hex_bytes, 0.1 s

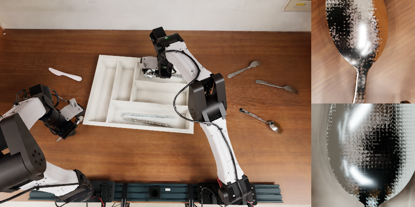R 29 778 475, -7 99 13, 8 -12 99, 7. L -353 785 219, 1 100 -2, 78 -2 -62, 56. Camera 801, 0 92 39, 100 0 0

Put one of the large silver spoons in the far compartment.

8048047FD800800800FFF80080080080080080065B
